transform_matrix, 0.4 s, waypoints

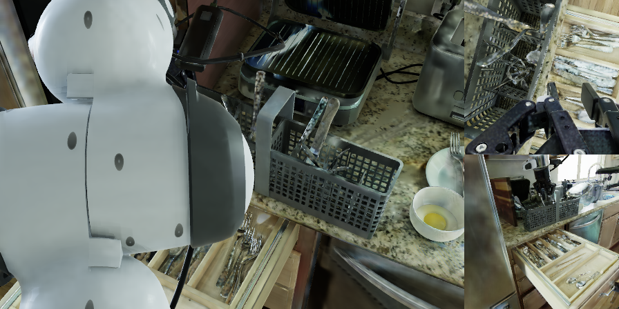R 596 135 203, 9 -31 -95, -100 -3 -9, 32. Camera -69 -119 871, 65 18 -74, 26 -97 0
matrix: 0.001 -0.996 0.091 0.596 -0.951 -0.029 -0.307 0.135 0.308 -0.086 -0.947 0.203; gripper: 0.032

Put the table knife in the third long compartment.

matrix: -0.413 -0.907 -0.078 0.649 -0.909 0.405 0.102 0.074 -0.061 0.113 -0.992 0.241
